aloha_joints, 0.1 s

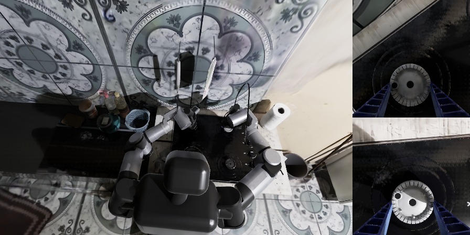R joints -72 -64 55 -77 -75 75 -56, 524 -318 136, 35 -3 -94, -6 -100 1, 64. L joints -77 19 -43 -68 50 78 71, 527 -65 141, 40 -30 -87, -60 -80 0, 64. Camera -98 5 1267, 51 3 -86, 8 -100 1
[-1.353, 0.332, -0.755, -1.194, 0.867, 1.355, 1.237, 0.62, -1.259, -1.125, 0.965, -1.345, -1.316, 1.311, -0.975, 0.62]

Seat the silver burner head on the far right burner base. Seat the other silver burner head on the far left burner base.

[-1.345, 0.329, -0.759, -1.195, 0.862, 1.349, 1.235, 0.49, -1.259, -1.125, 0.964, -1.345, -1.316, 1.311, -0.975, 0.49]
